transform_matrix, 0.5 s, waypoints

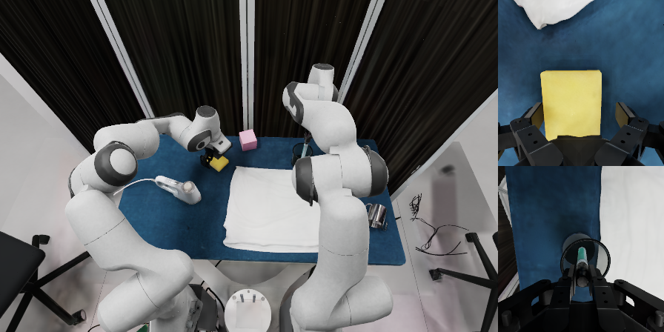R 662 -227 165, -19 1 -98, -98 -4 19, 15. L 608 182 31, -2 1 -100, -80 60 2, 84. Camera -94 -24 1147, 52 4 -85, 6 -100 -1
right matrix: 0.041 -0.980 -0.193 0.662 -0.999 -0.044 0.011 -0.227 -0.019 0.193 -0.981 0.165; gripper: 0.015
left matrix: -0.603 -0.798 -0.019 0.608 -0.798 0.603 0.005 0.182 0.007 0.018 -1.000 0.031; gripper: 0.084

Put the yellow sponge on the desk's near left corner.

right matrix: 0.043 -0.984 -0.174 0.671 -0.998 -0.050 0.036 -0.227 -0.044 0.172 -0.984 0.139; gripper: 0.000
left matrix: -0.587 -0.810 0.001 0.616 -0.810 0.587 0.001 0.177 -0.002 0.000 -1.000 0.018; gripper: 0.085
